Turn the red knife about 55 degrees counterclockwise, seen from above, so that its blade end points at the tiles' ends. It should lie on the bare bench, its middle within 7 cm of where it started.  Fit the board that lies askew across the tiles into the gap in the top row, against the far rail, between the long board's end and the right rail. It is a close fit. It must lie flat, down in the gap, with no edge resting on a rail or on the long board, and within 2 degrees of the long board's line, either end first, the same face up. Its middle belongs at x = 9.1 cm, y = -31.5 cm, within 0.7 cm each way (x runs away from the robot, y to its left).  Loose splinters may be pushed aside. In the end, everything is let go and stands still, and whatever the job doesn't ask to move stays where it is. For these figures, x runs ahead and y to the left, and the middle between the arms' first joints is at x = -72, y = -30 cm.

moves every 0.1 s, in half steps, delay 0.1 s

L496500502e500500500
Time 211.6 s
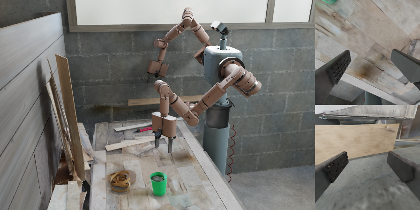C520 R492655798471596496405471490082e553528766 L508685592499600497428501569082e550652619

L483500506496502502500e500502500
L470500519491506505500e502502502
L457500532491510507500e501504506
L447500547489512507500e499502508
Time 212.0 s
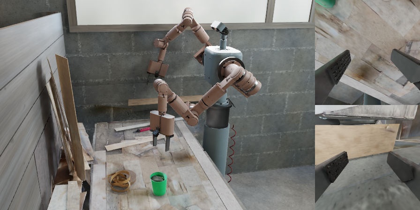C520 R492655798471596496405471490082e553528766 L503684595497600494429502570082e549652620

L440502565487512509500e499502510
L438504583489514511500e501502512
L445508599489518511500e501502514
L451514616489518511500e502502518
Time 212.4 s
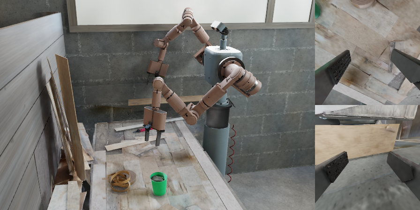C520 R492655798471596496405471490082e553528766 L491684611489598486434503575082e549652623

L462520629491518511500e502502520
L477526636493518511500e504502520
L493532642495520510500e506504523
L507538641497520508500e506502525
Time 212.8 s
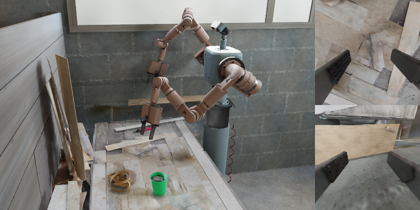C520 R492655798471596496405471490082e553528766 L484688638478596482442502581082e549652627

L522544635497516508500e506502525
L533546624497514506500e506502523
L542548612498514504500e508502523
L545546595500512502500e508502521
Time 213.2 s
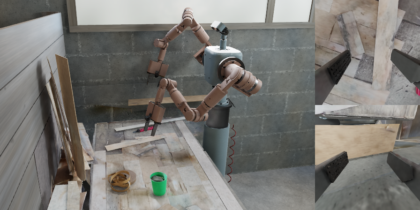C520 R492655798471596496405471490082e553528766 L488696666471594483450500587082e550652632

L543542578500510502500e508502517
L539536560500508502500e507502515
L530528543e505502511
L520518524e503502506
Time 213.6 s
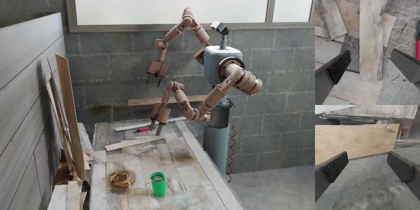C520 R492655798471596496405471490082e553528766 L496704681469594485454499589082e551652636

L509508509e502502502
L502506500
L502506500
L502504500
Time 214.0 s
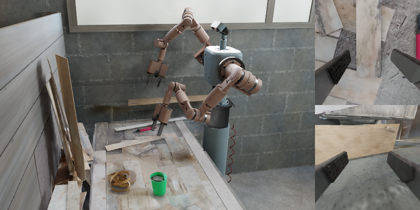C520 R492655798471596496405471490082e553528766 L498705683469594485455499589082e551652637

hold
L502504500
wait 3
L500506498
L500510496500502500500
L500510496
L500510496e520518506
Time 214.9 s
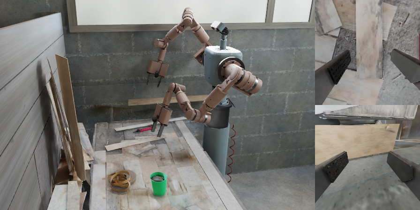C520 R492655798471596496405471490082e553528766 L498707683469594485456500590082e552653636

L500510496500502500500e523520508
L502510500
L500508500
L500506500
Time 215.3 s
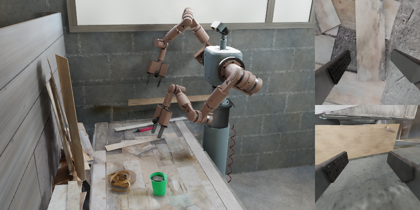C520 R492655798471596496405471490082e553528766 L498709683469594485457500590082e555655637

L500506500
L500506500500502500500e515512507
L500504500e517512510
L504506502
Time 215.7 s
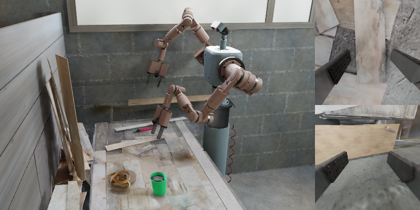C520 R492655798471596496405471490082e553528766 L498710682468594486458500591082e556656637

L500504502
L500504500
L500504500
L500504500
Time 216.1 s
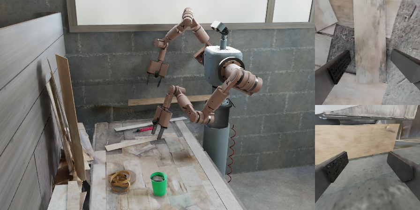C520 R492655798471596496405471490082e553528766 L498711683469594486458499591082e557657638

L500504500
L500504500e512508505
L500506500e513508507
L502506502
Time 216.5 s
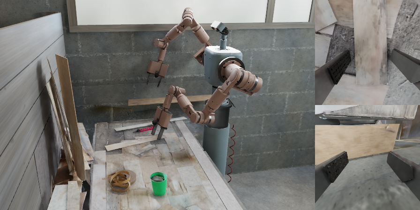C520 R492655798471596496405471490082e553528766 L498712682469594486458500591082e558658638

hold
hold
hold
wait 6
L500500500500502500473
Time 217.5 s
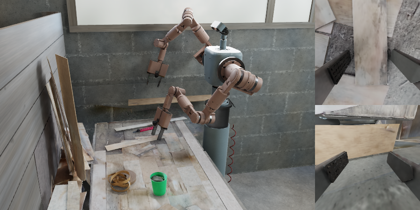C520 R492655798471596496405471490082e553528766 L498712683469594486458499591082e559658639

L500500500500502500473
L500500500500500500490
L500500500500500500491
L500500500500500500491
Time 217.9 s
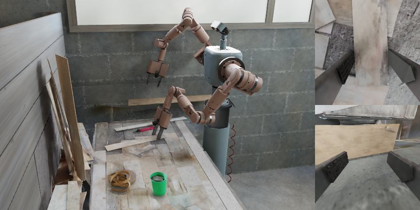C520 R492655798471596496405471490082e553528766 L498712683469594486458500591065e559658639

L500500500500500500491
L500494500
L500488500
L498480500
L498472500
L498470500
L500470500
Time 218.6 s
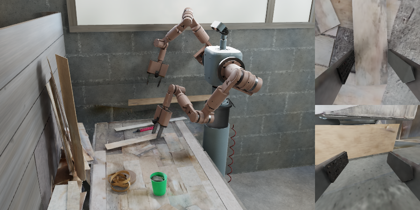C520 R492655798471596496405471490082e553528766 L498708682469594486458500591065e557657639

L500478500
L498490500
hold
hold
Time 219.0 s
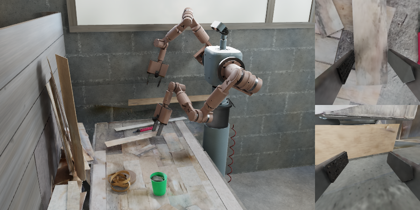C520 R492655798471596496405471490082e553528766 L498705682469594486458500591065e555655638

hold
L488500497500510500490
L477500492500520500490
L483500492500512502490
L483500490500512502490
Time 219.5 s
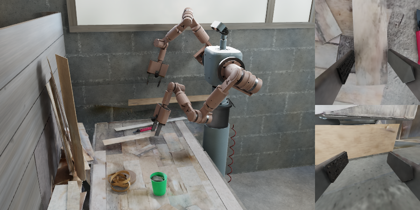C520 R492655798471596496405471490082e553528766 L496705682468594488466500594065e554655636

L477500490500522500490
L485500493500514500490
L483500492500512500490e501504488
L477500492500520500490e500504482
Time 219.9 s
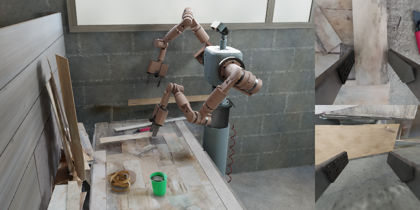C520 R492655798471596496405471490082e553528766 L492705680466594492477500597065e552655631

L475500488500522500490
L473500487500522500490
L473500487500522502490
L473500487500522502490
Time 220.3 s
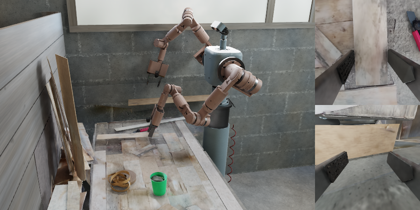C520 R492655798471596496405471490082e553528766 L487705679465594498494500600065e550654626

L473500487500522500490
L471500487502522500490e494498477
L471498487502524500490e498500480
L475500488500522500490
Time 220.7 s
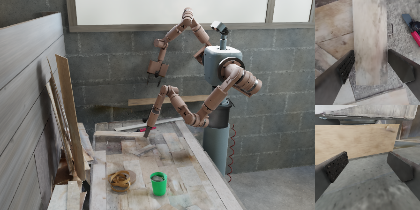C520 R492655798471596496405471490082e553528766 L481705677465594505513500599065e548653620

L475500488500522500490
L473500487500522502490
L473500487500522502490
L473500487500522500490
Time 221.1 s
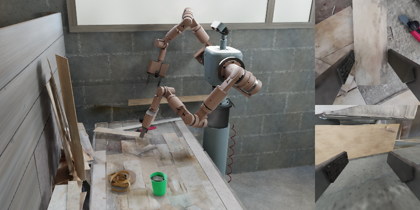C520 R492655798471596496405471490082e553528766 L476704675466593511531500595065e546651615

L473498487500522500490
L473498487500522500490
L473500485500522500490
L473500487500522500490e491488487
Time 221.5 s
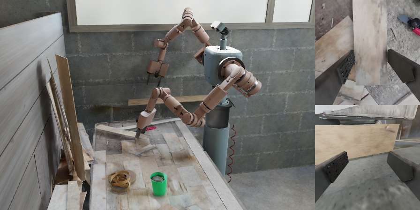C520 R492655798471596496405471490082e553528766 L471704673469594517548500588065e543647611

L475498488500522500490e491486489
L475498488502522500490
L475498490502522500490
L473500485500522500490
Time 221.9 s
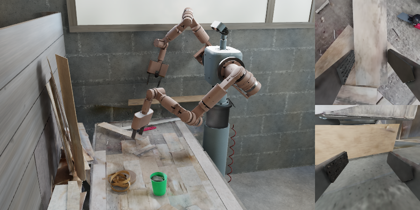C520 R492655798471596496405471490082e553528766 L466704671472593522563500578065e540644608

L473498487500522500490
L475498488500520500490
L485498493500512500490
L486498495500510500490
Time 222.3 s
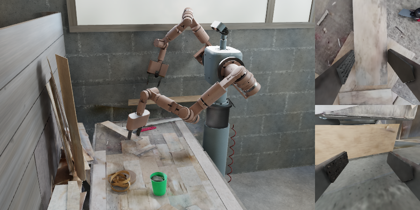C520 R492655798471596496405471490082e553528766 L461704668476594526575500566065e537638606

L483498492500516500490
L483498492502514500490
L484498495502512500490
L486498495500512500490
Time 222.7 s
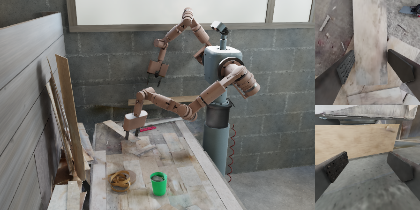C520 R492655798471596496405471490082e553528766 L458705667479593529582500558065e535634606

L486498495500512500490
L488498495500508500490
L488500497500508500490
L490502497500510500490e490476501
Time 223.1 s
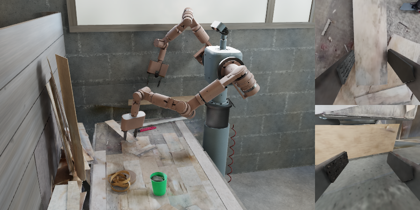C520 R492655798471596496405471490082e553528766 L456705665482594530586500551065e533630608

L492502495500506500490e490478499
L490500495500506500490
L492502495500506500490
L494500497500506500490
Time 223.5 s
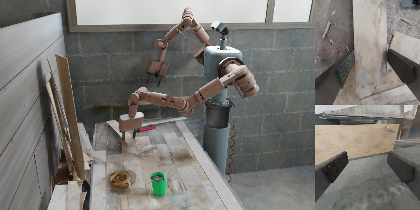C520 R492655798471596496405471490082e553528766 L454705665484594531589500545065e531626609

L494498499
L496502500
L498504502
L500504502
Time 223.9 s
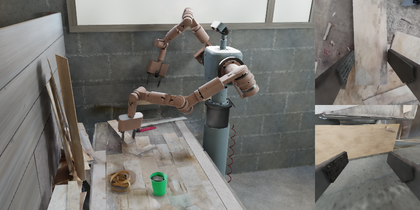C520 R492655798471596496405471490082e553528766 L453705664484594532590500543065e531624610

L500504500
L500506500
L500506500
L500506500
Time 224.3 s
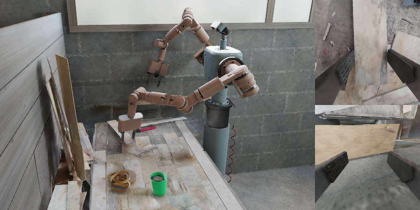C520 R492655798471596496405471490082e553528766 L453706665484594532590501543065e531624610

L500506500
L500506500
L500504500
L500504500
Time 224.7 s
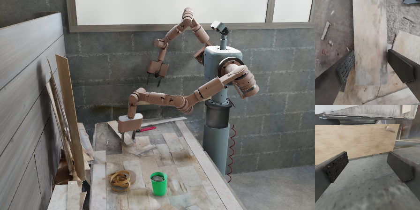C520 R492655798471596496405471490082e553528766 L453707665484594532590500543065e531624611

L500506500
hold
hold
hold
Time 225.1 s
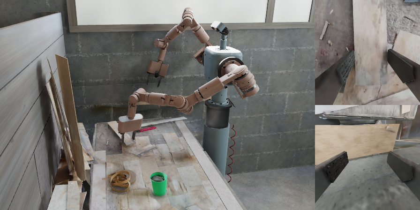C520 R492655798471596496405471490082e553528766 L453708665484594532590500543065e531625611

hold
R494500497e498500500
R481502486497502506500e496502500
R463506470493504509500e492504501
R446508457491506513500e486508503
R431508445488508517500e484510503
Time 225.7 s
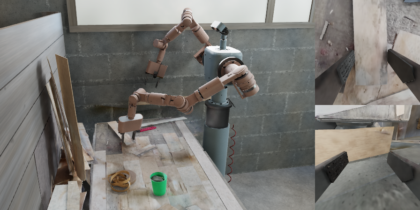C520 R486656793466594494406466493082e552529765 L453708665484593532590500543065e531625611

R424508435484512521500e480512502
R416508428482516520500e478514504
R413508424478520520500e474518504
R413506422476522520500e472518503
